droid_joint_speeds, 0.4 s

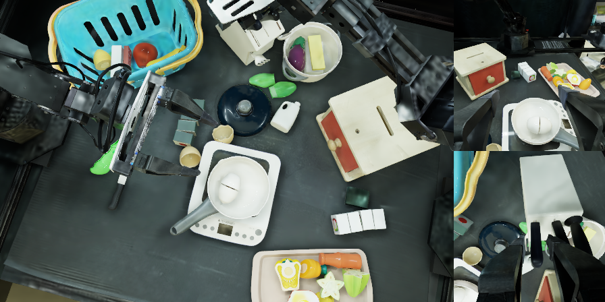R joints -24 49 -66 -4 100 17, 237 56 162, 11 7 -99, 76 -65 4, 23. L joints 0 -18 61 7 -35 -8, -9 72 213, -7 -99 -14, -100 6 6, 69. Camera -105 4 733, 19 6 -98, 26 -97 -1

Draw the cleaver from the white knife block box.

[0.00, -0.01, 0.01, 0.00, -0.01, 0.00, 1.00, 0.00, 0.00, 0.00, 0.00, 0.00, 0.00, 0.01]
